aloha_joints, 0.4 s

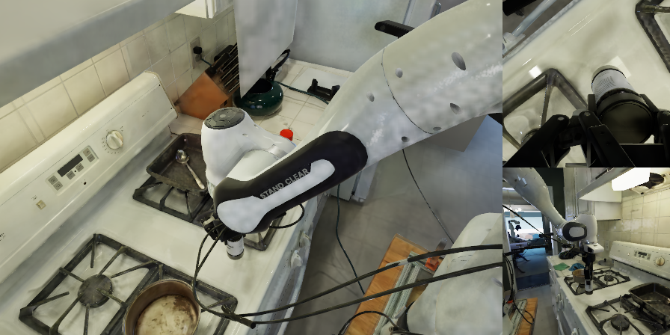R joints 0 -5 9 -145 1 140 34, 444 72 118, -1 1 -100, 43 90 0, 45. Camera 155 390 777, 42 -57 -71, -80 -60 0
[-0.002, -0.083, 0.159, -2.531, 0.023, 2.440, 0.602, 0.51]

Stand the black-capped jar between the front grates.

[0.010, -0.007, 0.181, -2.502, -0.008, 2.500, 0.697, 0.06]
